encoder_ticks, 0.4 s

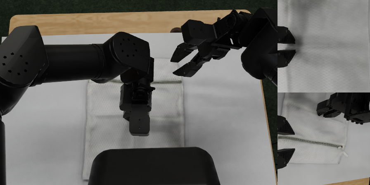R joints -49 -43 55 -88 -5 23 71, 512 -112 108, 1 51 -86, 99 13 9, 32. L joints -91 10 -125 -76 -10 -23 -55, 394 7 19, 0 0 -100, 7 100 0, 13. Camera -3 11 1095, 40 -1 -91, -3 -100 0
1485,1559,2678,1049,1993,2305,2856,32,1017,2161,631,1183,1935,1791,1422,13

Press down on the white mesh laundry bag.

1482,1569,2681,1047,1997,2318,2854,32,1010,2163,634,1175,1940,1790,1417,16
